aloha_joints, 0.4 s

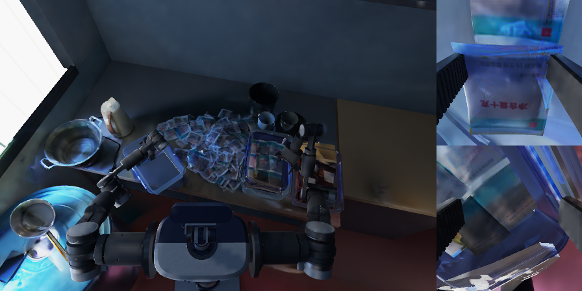R joints -52 68 94 -103 26 145 50, 452 -419 205, -7 2 -100, -73 -69 3, 74. L joints -132 -82 145 -67 -16 97 6, 629 389 40, 15 35 -93, -73 -59 -34, 63. Camera -128 -27 1410, 51 -3 -86, -1 -100 2
[-2.298, -1.437, 2.531, -1.176, -0.281, 1.692, 0.107, 0.84, -0.904, 1.186, 1.645, -1.791, 0.446, 2.533, 0.867, 0.99]

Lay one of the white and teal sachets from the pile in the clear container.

[-2.278, -1.456, 2.500, -1.158, -0.238, 1.685, 0.130, 1.00, -0.907, 1.182, 1.647, -1.791, 0.448, 2.534, 0.865, 0.99]
